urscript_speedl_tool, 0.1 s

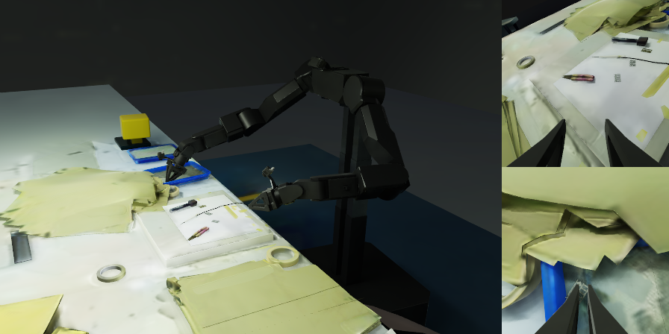R -372 788 1976, -50 83 -26, -46 0 89, 9. L 9 670 1459, -89 42 18, 29 20 94, 40. Camera 819, 0 34 94, 100 0 0

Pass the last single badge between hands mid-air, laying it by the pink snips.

speedl(in_tool([0.000, 0.015, 0.004, 0.00, 0.00, 0.00]), a=5) # right
rq_move(235) # right
speedl(in_tool([0.000, 0.000, 0.000, 0.00, 0.00, 0.00]), a=5) # left
rq_move(150) # left
